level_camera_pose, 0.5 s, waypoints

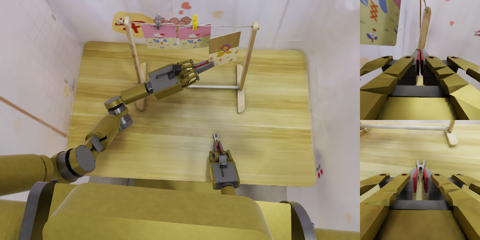R 150 1151 229, -6 57 82, 100 0 8, 11. L 94 868 444, 93 -20 31, 27 -22 -94, 1. Camera 1170, 0 96 28, 100 0 0
R537788307494557582600500508011 L524717361593480531527478406001

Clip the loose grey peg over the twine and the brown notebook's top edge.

R538781308494557582600500508007 L524717361593480531527478406000
